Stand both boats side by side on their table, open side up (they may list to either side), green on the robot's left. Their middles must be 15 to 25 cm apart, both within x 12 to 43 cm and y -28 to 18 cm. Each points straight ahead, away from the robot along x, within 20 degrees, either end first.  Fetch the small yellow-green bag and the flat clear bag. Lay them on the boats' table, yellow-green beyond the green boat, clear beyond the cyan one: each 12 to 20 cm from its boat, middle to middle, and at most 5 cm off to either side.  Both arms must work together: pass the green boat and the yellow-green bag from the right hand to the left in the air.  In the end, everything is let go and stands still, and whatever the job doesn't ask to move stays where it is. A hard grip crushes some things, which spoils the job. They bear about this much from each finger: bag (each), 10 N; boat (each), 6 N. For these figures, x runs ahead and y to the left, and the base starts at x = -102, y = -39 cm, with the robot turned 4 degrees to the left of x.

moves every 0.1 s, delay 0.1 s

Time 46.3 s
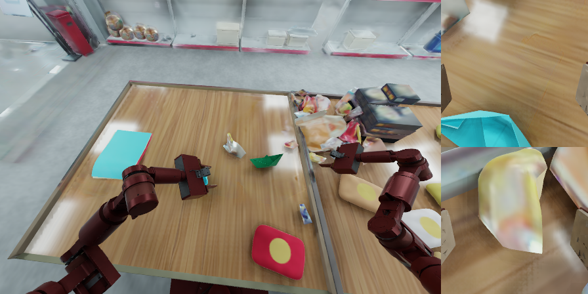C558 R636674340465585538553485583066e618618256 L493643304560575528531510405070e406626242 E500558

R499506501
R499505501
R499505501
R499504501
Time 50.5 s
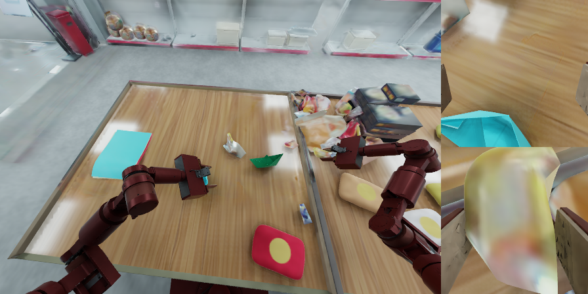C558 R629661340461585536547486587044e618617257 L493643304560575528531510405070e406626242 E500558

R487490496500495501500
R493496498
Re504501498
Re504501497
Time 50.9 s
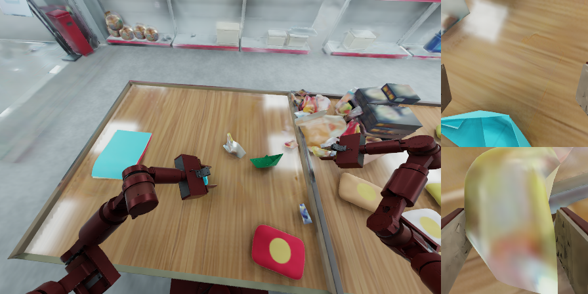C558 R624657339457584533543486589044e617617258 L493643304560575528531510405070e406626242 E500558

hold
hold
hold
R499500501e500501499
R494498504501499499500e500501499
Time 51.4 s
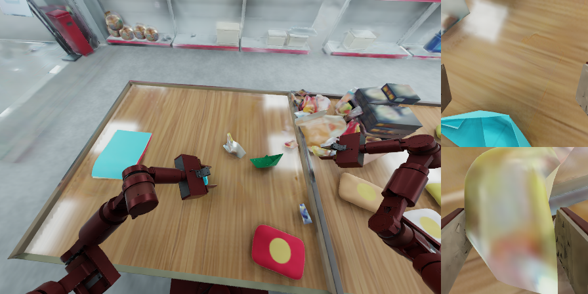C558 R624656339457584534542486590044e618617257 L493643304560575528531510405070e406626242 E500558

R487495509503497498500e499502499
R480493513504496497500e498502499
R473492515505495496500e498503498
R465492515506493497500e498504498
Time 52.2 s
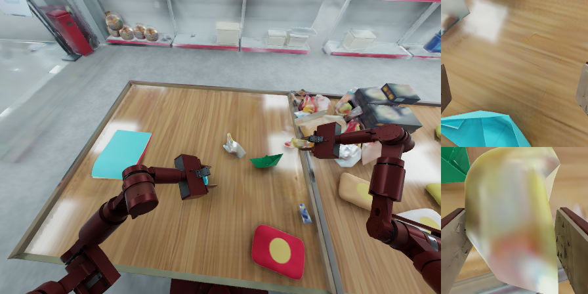C558 R596650349457582538525470592044e617619256 L493643304560575528531510405070e406626242 E500558

R431501491503487502500e501504497
R429505483502487502500e502503497
R430509474500487503500e502504496
R433512467498487504500e503503497
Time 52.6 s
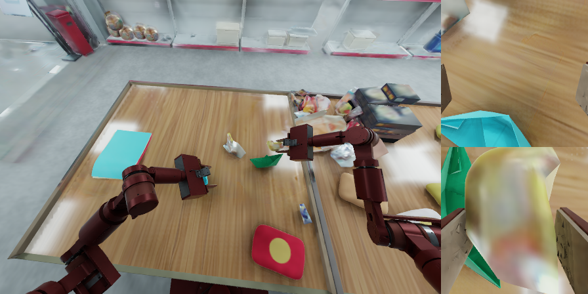C558 R566651343448579533509467594044e618621254 L493643304560575528531510405070e406626242 E500558

R438515461496488504500e504503497
R445517456495489504500e504502497
R452516455494490504500e504502497
R460516456493491503500e504501498
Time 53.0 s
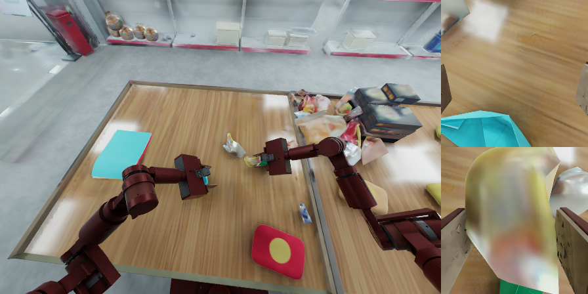C558 R540657325438576518494473596044e619622253 L493643304560575528531510405070e406626242 E500558

R469514460493493502500e504501498
R477512466494495502500e503501498
R484509475496496502500e503501498
R492506485497498501500e502501499
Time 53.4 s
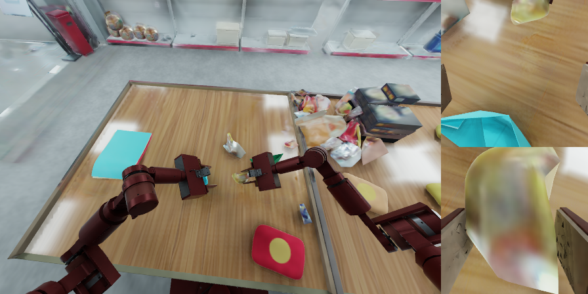C558 R527662309434575505485481597044e620622252 L493643304560575528531510405070e406626242 E500558

R497503494e501500500
hold
hold
hold
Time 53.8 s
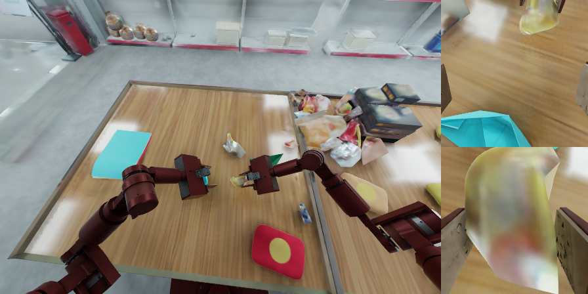C558 R526663307434575503484483597044e621622252 L493643304560575528531510405070e407625243 E500558

hold
L516501499501505499500e506497506
L549501496503515498500e518490520
L569499493505521498500e527483529
L553498495505516498500e522485523
L521499498502507499500e509494509
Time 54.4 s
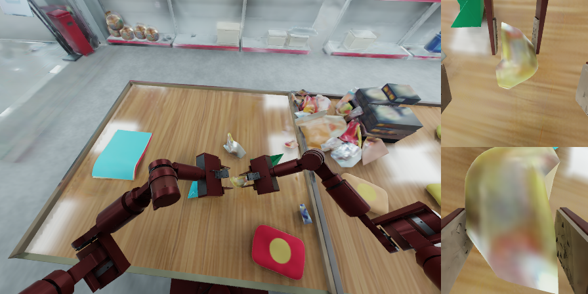C558 R526663307434575503484483597044e621622252 L513643302566573518510515402070e413622250 E500558

L504500500
hold
hold
hold
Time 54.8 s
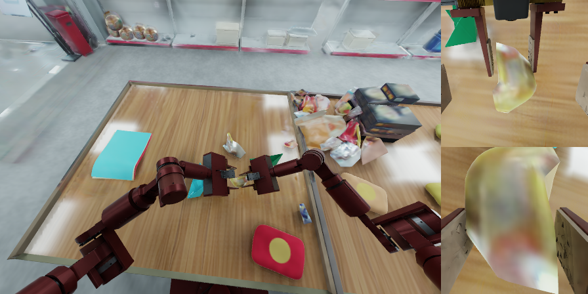C558 R522664307434575503484483597044e616622252 L512643302567572516506517402070e411620252 E500558

R500490497498500501500
R500480495497500501500
R500479495498499501500
R499480496498499501500e488504498
R498481497e483507496
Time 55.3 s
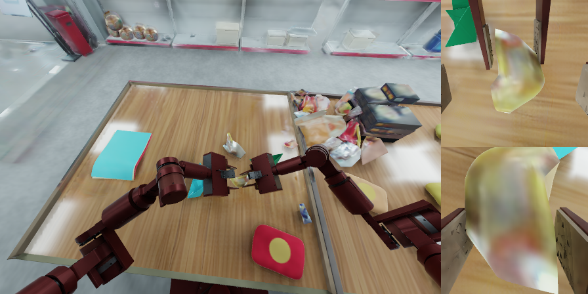C558 R521656305433574500484486598044e616621254 L512643302567572516506517402070e411620252 E500558

R496483496
R496487497
R496490498
R495491498e484505498
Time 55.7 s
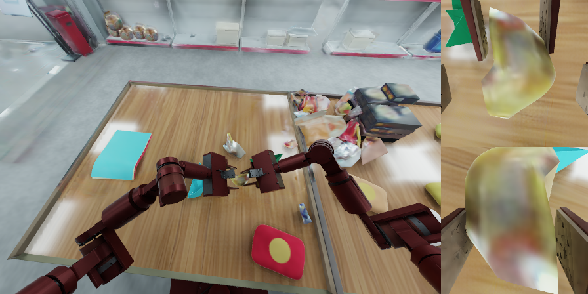C558 R520649303432574499484487598044e612622254 L512643302567572516506517402070e411620252 E500558

R494492498e480507496
R493494497
R495495499
R497497499
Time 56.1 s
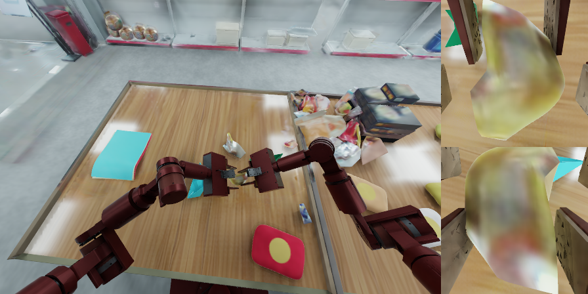C558 R518645303432574499484487598044e607624253 L512643302567572516506517402070e411620252 E500558

R498498499e486505495
Re487505495
hold
hold
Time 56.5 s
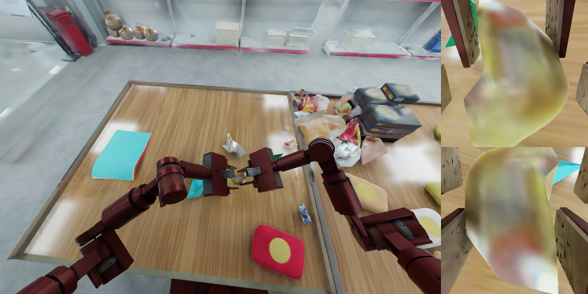C558 R517644303432574499484487598044e603625252 L512643302567572516506517402070e411620252 E500558

hold
L500501500500500500476
L500501500500500500476
L500500500500500500494
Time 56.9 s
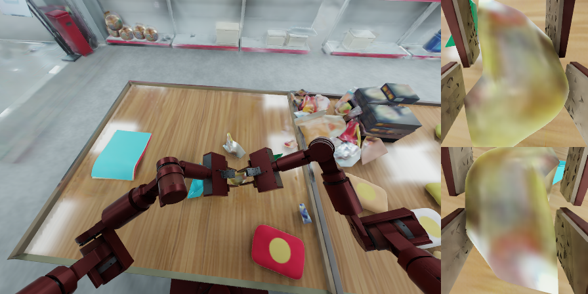C558 R517644303432574499484487598044e603625252 L512643302567572516506517402051e411620252 E500558

L500500500
hold
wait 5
R500501500500500500520
R500501500500500500520
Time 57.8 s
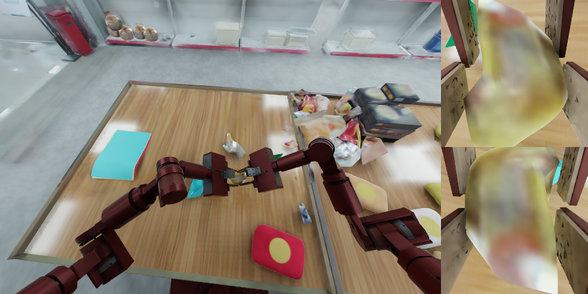C558 R517644303432574499484487598052e603625252 L512643302567572516506517402049e411620252 E500558

hold
hold
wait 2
R506493499
R512485499
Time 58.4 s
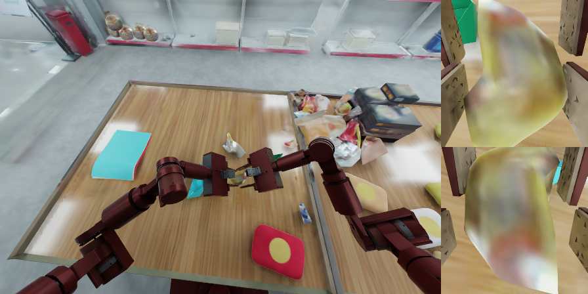C558 R517644302432574499484487598064e603624253 L512643302567572516506517402049e411620252 E500558

R514478497
R515473496e496497505
R514472494500500498472e492498506
R511472493501501498472
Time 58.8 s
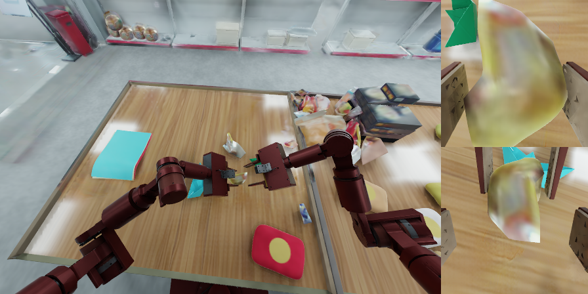C558 R524633301433574499484487598054e604623255 L512643302567572516506517402049e411620252 E500558

R508481493501500498492
R505488495501500498500
R502494498e491501500
Re491503498
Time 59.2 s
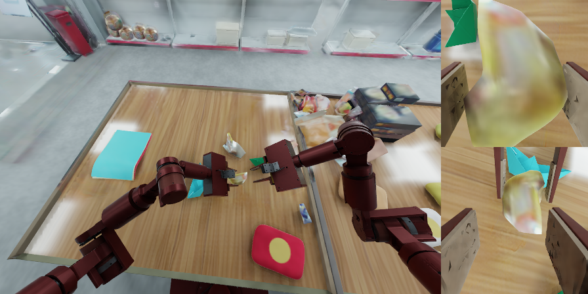C558 R527626299435576501485486598036e604621258 L512643302567572516506517402049e411620252 E500558

hold
hold
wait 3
L498502506500498499500e499501499
L493506524500495497500e497501499
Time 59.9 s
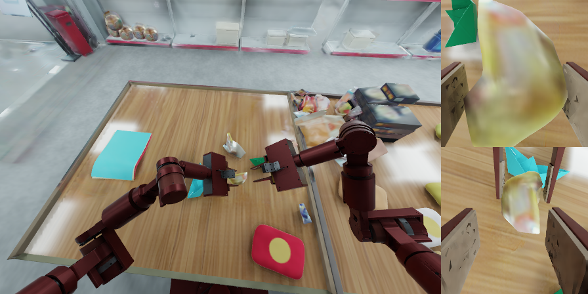C558 R527625299435576501485485598036e602622257 L512643303568572517506517402049e411620252 E500558

L486512547500491495500e496501501
L476518566500486494500e495500502
L464523576501483493500e494500502
L452529579502481493500e493501502
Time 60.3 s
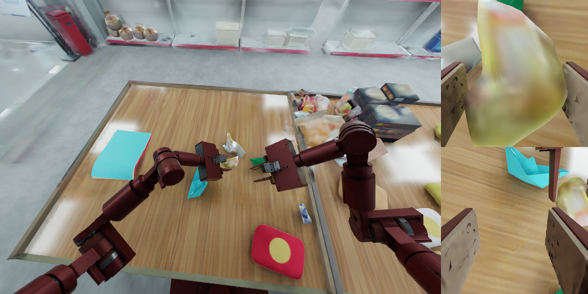C558 R527625299435576501485485598036e602622257 L503650325569566529524516404049e409621252 E500558

L443535576502480494500e493501503
L438539567502480495500e494500503
L437540554501481496500e495501502
L443538538501484498500e496501502
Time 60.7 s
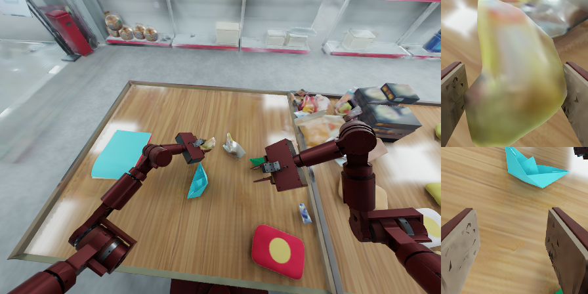C558 R527625299435576501485485598036e602622257 L477665356562559551552516416049e406621253 E500558

L457529525501488499500e497501501
L474518513500493499500e499500501
L491506504e499500501
hold
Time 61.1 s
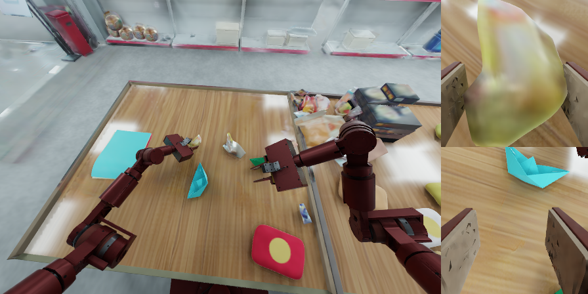C558 R527625299435576501485485598036e602622257 L461676365555558560565516425049e405621253 E500558

hold
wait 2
L499505500
L498509500500500501500
L499508500
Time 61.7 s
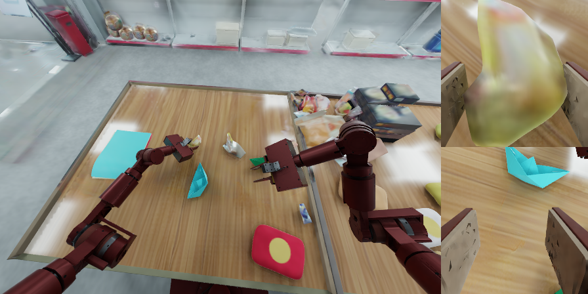C558 R527625299435576501485485598036e602622257 L461677365555558560565516426049e405621253 E500558

L499507500500500501500
L500505499
L500503499
L500502500500500500520
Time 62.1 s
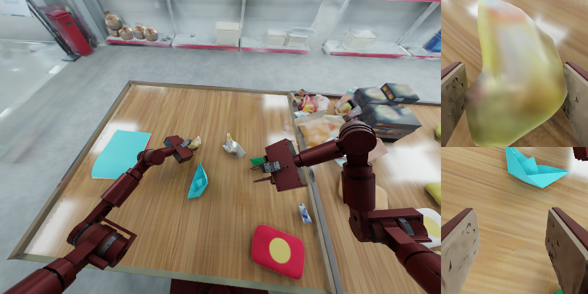C558 R527625299435576501485485598036e602622257 L461679366554559561565517426049e405621254 E500558

L500501500499500500520e495499502
Le495499502
hold
hold
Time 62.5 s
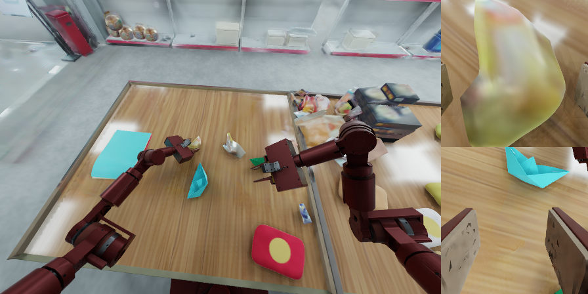C558 R527625299435576501485485598036e602622257 L461680365554559560564517425069e404620254 E500558

hold
L496493494
L491486489
L489480487
